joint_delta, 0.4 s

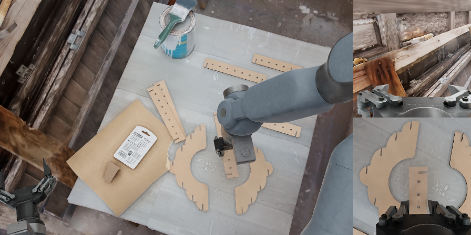R joints 65 52 -139 112 -9 13 -27, 351 -295 52, 0 -1 -100, 30 96 -1, 33. L joints 75 -79 -31 -114 -8 24 6, 540 206 140, 95 -15 -28, -17 -99 -3, 103. Camera 91 -7 1215, 34 -17 -93, -44 -90 0

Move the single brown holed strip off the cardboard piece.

R499501508515481497502490
